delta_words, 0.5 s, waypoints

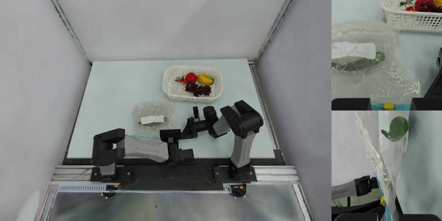R 48 896 349, -98 18 -12, 18 98 0, 1. L -9 894 334, -5 50 86, 100 2 5, 12. Camera 955, -3 87 50, 100 3 0

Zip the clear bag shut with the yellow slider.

R close 1 L right 23 up 1 near 1 tipaway 0 close 9
